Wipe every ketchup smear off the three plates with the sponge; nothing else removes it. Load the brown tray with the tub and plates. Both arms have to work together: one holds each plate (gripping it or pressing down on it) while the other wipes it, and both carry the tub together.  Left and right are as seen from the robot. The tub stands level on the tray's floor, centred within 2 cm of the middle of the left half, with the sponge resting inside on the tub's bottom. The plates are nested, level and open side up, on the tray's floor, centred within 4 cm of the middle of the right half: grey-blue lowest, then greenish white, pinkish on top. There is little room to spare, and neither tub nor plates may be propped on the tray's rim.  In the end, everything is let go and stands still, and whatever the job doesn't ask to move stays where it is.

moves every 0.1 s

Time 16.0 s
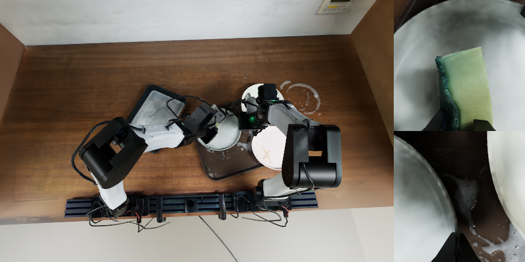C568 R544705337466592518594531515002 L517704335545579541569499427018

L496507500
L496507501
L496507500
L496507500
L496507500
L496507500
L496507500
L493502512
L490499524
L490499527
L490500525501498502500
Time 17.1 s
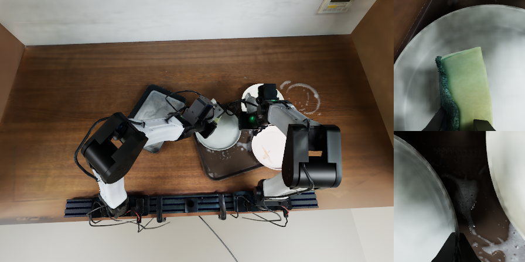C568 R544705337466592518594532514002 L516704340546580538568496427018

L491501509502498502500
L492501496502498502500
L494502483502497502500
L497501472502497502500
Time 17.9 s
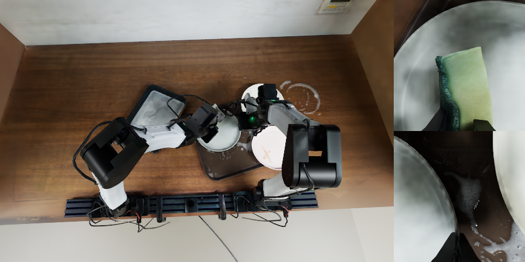C568 R543705337465592518593532517002 L517704336540579546571505430018

L510501475495501498500
L503501482495501497500
L494501492495501497500
L487501499495502498500
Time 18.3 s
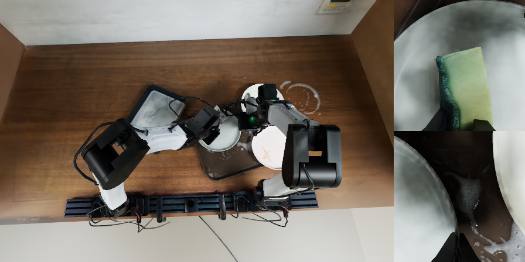C568 R543705337465592518593532516002 L517704335541580545571503429018

L486501509495502498500
L485500519497502499500
L489499523
L494500525
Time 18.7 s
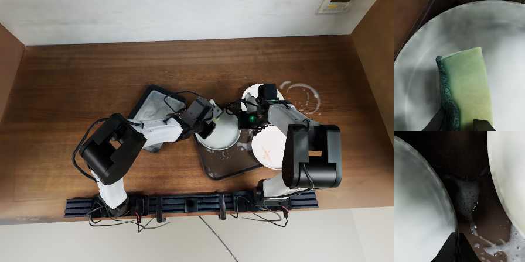C568 R543705337465592519594532513003 L515704339545580539569497427018

R501501498 L499501512
L499501500
L501501485
L504501474
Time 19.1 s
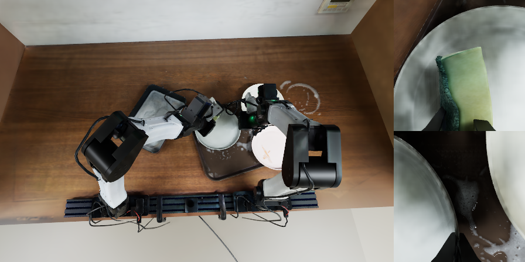C568 R543705337466592519594532514003 L515704341545580541568499427018

L503491476501497502500
L504481479
L505467484
L506454490
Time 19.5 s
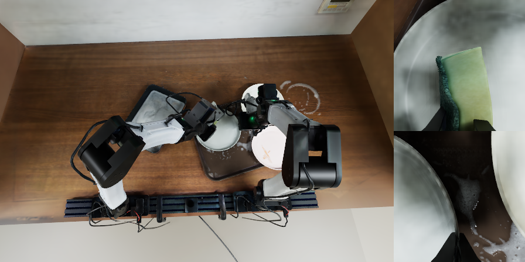C568 R543705337466592518593532516003 L514703335539584538569501428018

L504446490502499496500
L502439488504499493500
L498440482506499492500
L492447476506499492500
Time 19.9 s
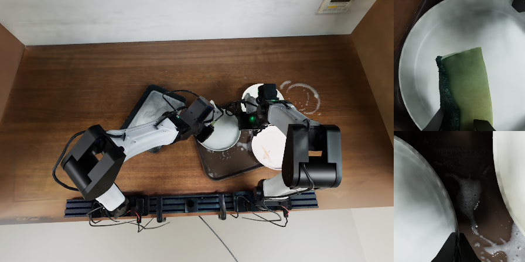C568 R543705337465592518593532516003 L511692330538585537569500428018

L488461472504499494500
L481475467502498496500
L480481467502498497500
L480481469503498496500
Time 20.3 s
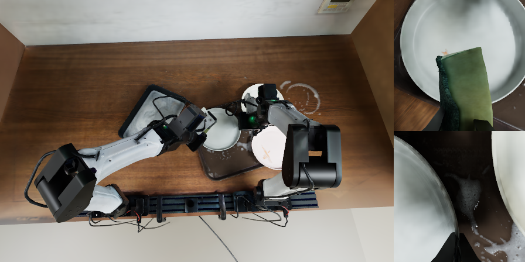C568 R543705337465592518593532516003 L504687320539585536568500427018

L488481480504498496500
L490484483503498496500
L491487484503498497500
L490488483502498497500
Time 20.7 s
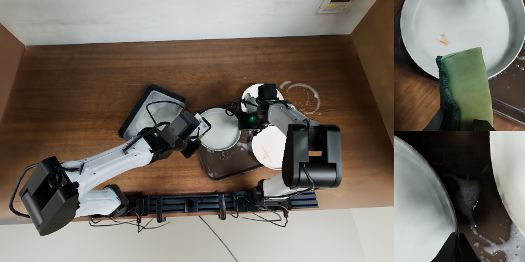C568 R543705337466592518594532515003 L500686314539585536568500427018

L492487485503498496500
L494487488503498496500
L494488489503498497500
L495489490503498497500
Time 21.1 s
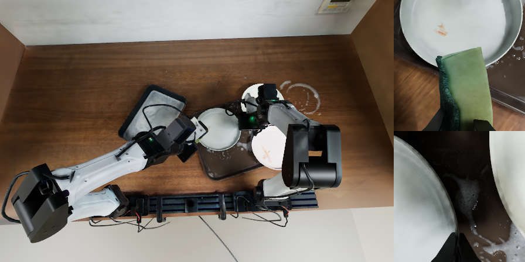C568 R543705337466592518594532515003 L497685311539585536568500427018

L495489490503498496500
L495489490503498496500
L496489491502498497500
L498490494502498497500
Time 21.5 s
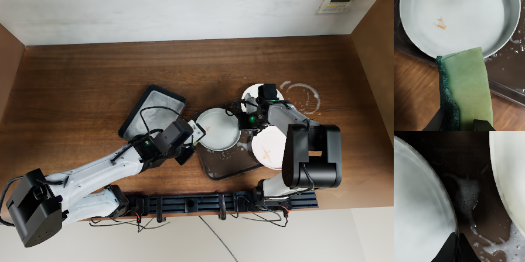C568 R543705337466592518594532515003 L496685309539585536568500427018

L500490496503498496500
L501489497503498496500
L501489497503498496500
L501489497503498496500
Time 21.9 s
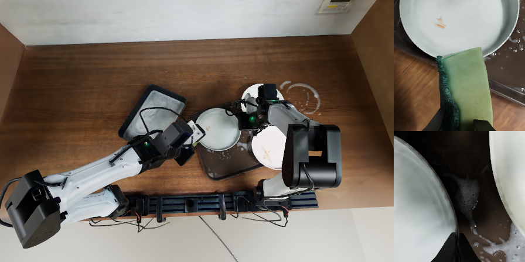C568 R543705337466592518594532515003 L496684308539584537569500427018

L500491498503498497500
L500496499
hold
hold
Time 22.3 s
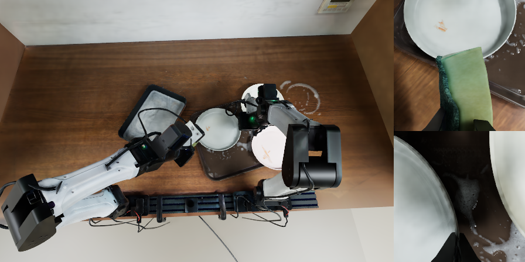C568 R543705337466592518594532515003 L495683308540583539570500428018

hold
hold
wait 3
L508502509500505499500
L516504518500510499500
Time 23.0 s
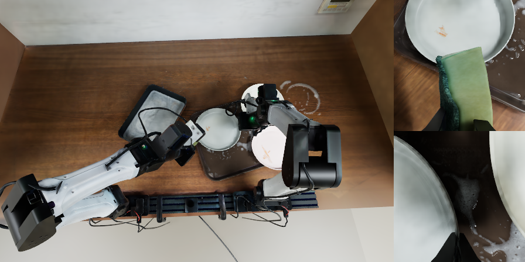C568 R543705337466592518594532515003 L497683309542582540569500428018

L523510525499514500500
L528510530499516500500
L531502530501516498500
L532503530501516497500
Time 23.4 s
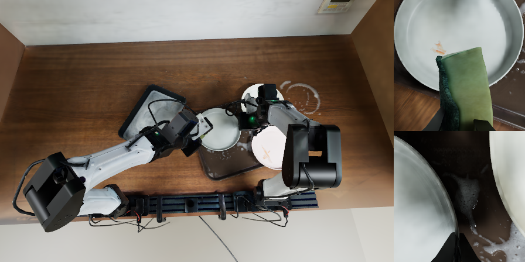C568 R543705337466592518594532515003 L503688318544583534561500421018

L533507532501516497500
L530508530501515498500
L528513528501516498500
L529516529501517497500
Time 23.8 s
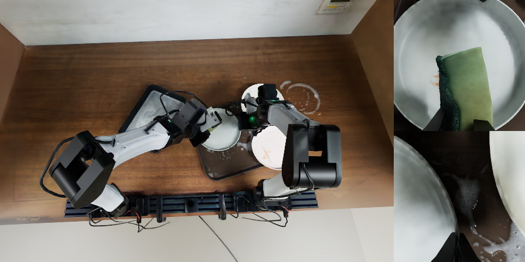C568 R543705337466592518594532515003 L511693327549582529551501414018

L524515525501515497500
L517517517500511497500
L514517513500507497500
L511518511500505497500
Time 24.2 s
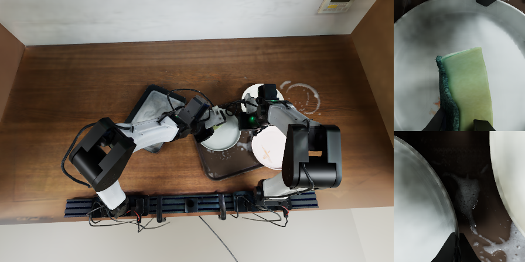C568 R543705337466592518594532515002 L516700331552581526544501410018

L507519508499504498500
L504514506499503498500
L502512504498503499500
L499509514498502500500
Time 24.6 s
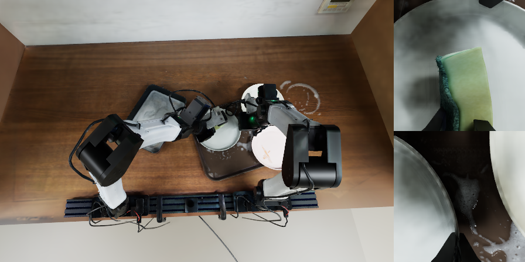C568 R543705337466592518594532515002 L517703332553580526543501410018

L497508525498502500500
L498505531
L499504531
L497507515
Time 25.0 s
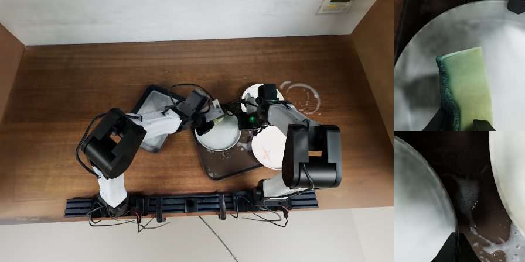C568 R543705337466592518594532515002 L517703340554580526543501410018

L496508502498503500500
L496507488498503500500
L495508477498502500500
L500506467497502501500
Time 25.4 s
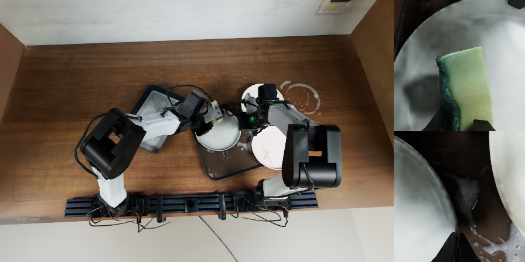C568 R543705337466592518594532515002 L516704338554579527543502410018

L507505462497502501500
L515505466497501501500
L516506471496500501500
L510506482496499501500
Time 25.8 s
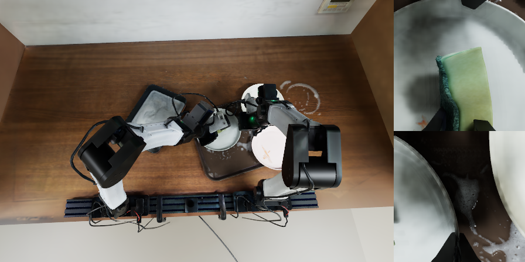C568 R543705337466592518594532515002 L520703329554580527541503409018

L504506489496500500500
L493506499496500500500
L485506506497500500500
L482505515497501500500
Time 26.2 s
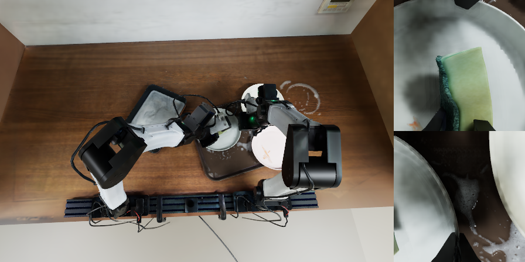C568 R543705337466592518594532515002 L520704328555580526542501409018

L478504525
L483504532
L491503537
L499505532
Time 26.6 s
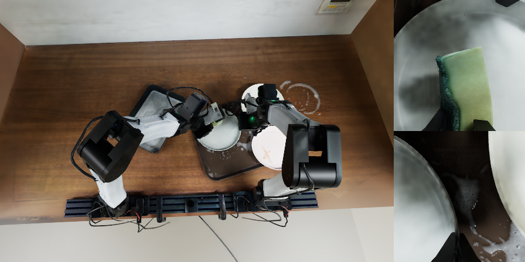C568 R543705337466592518594532515002 L516703337554580526543500410018

L504505524499503501500
L504507508499503501500
L503507497
L502507484
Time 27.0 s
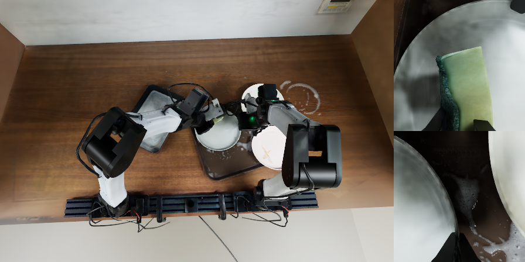C568 R543705337466592518594532515002 L516703340554580526543501410018

L502508473
L503496474497502501500
L504485481496501501500
L502474491497500500500
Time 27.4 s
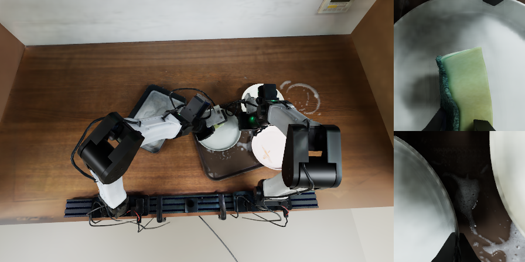C568 R543705337466592518594532516002 L517703333552582524541500409018

L503461499
L499453502
L495447503503500496500
L484455497503500497500
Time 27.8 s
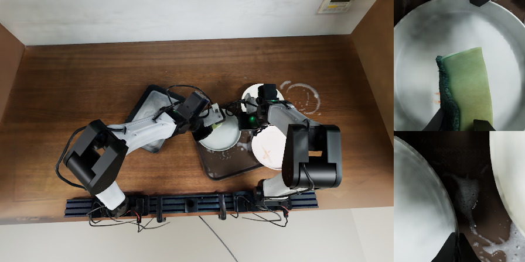C568 R543705337466592518594532516002 L513693329550584522542499409018

L477464493503501497500
L474475493502501497500
L466488487
L466495484498503500500
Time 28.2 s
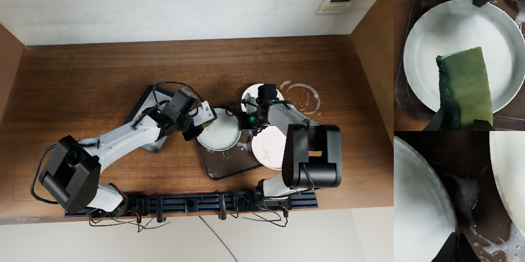C568 R543705337466592518594532516002 L504685326551582525544501410018

L468495483498503500500
L481494489499504499500
L485495490499504498500
L485498490498504498500
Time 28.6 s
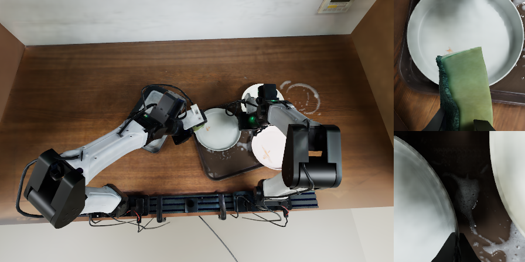C568 R543705337466592518594532515002 L497684323550583525543501410018

L483499489498503499500
L487498491499503498500
L490498492499503498500
L491499492498503498500
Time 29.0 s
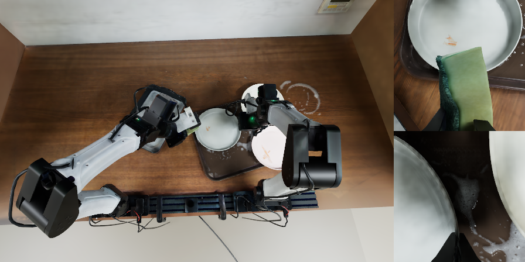C568 R543705337466592518594532515002 L492683320550583525543501410018

L491499493498503499500
L492498493498503499500
L492498493498503498500
L494499494498503498500
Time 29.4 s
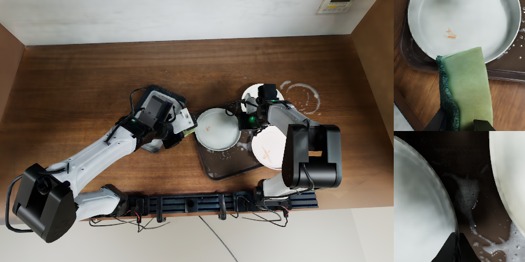C568 R543705337466592518594532515002 L490683319550583525543501410018

L496499495498503498500
L499499496498503498500
L499500496498503498500
L499500497498502498500
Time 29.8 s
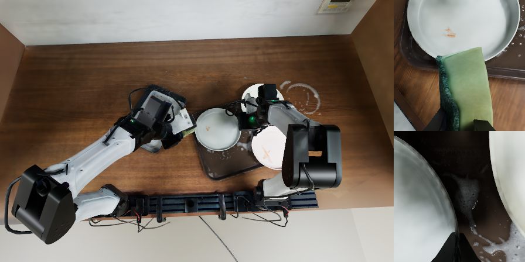C568 R543705337466592518594532515002 L489683319550583524543501410018

L499500497498502498500
L500499497
L500499498
hold
